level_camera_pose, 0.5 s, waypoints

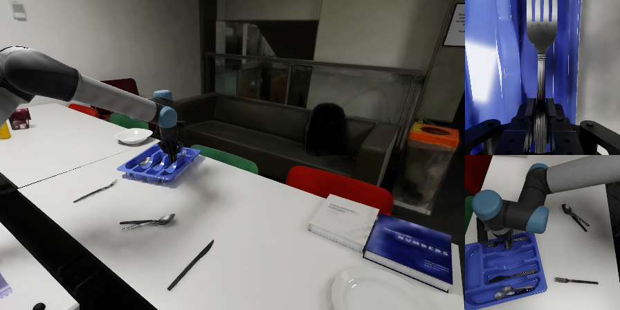R -259 525 1102, 9 99 -5, 94 -10 -32, 9. Camera 616, 1 41 91, 100 -3 0
R435631525509599495594490468009

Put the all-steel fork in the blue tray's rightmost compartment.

R435632526509599494594490468000
